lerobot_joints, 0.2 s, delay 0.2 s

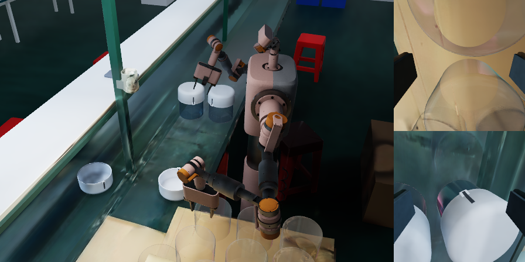R joints 139 -51 -99 -121 60 134 -52, 373 -414 258, 32 0 -95, 95 -2 32, 78. L joints -10 -1 18 -126 86 -80 -107, 247 494 190, -3 -15 -99, -96 29 -2, 78. Camera 108 1615 1360, 12 -82 -56, -99 -14 0
{"right_j1.pos": 138.9, "right_j2.pos": -50.6, "right_j3.pos": -99.4, "right_j4.pos": -120.7, "right_j5.pos": 59.6, "right_j6.pos": 133.5, "right_j7.pos": -52.2, "right_grip.pos": 100, "left_j1.pos": -10.3, "left_j2.pos": -0.5, "left_j3.pos": 18.2, "left_j4.pos": -125.9, "left_j5.pos": 86.5, "left_j6.pos": -79.9, "left_j7.pos": -107.4, "left_grip.pos": 100}

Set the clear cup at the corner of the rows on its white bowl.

{"right_j1.pos": 138.9, "right_j2.pos": -50.6, "right_j3.pos": -99.4, "right_j4.pos": -120.7, "right_j5.pos": 59.6, "right_j6.pos": 133.5, "right_j7.pos": -52.2, "right_grip.pos": 100, "left_j1.pos": -9.8, "left_j2.pos": 0.0, "left_j3.pos": 17.7, "left_j4.pos": -126.3, "left_j5.pos": 88.7, "left_j6.pos": -81.9, "left_j7.pos": -108.8, "left_grip.pos": 100}
